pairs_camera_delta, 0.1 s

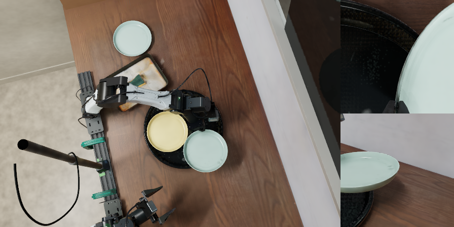R -14 325 1223, 85 -51 15, 52 77 -36, 91. L 138 66 1377, 48 56 67, 5 75 -66, 2. Camera 1458, 0 -21 -98

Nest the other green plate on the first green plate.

R: position x=+0 y=+0 z=+0 rotation rx=+0.0 ry=+0.1 rz=+0.0 | L: position x=+6 y=-4 z=-20 rotation rx=-0.5 ry=+2.7 rz=-0.6 grip=-2
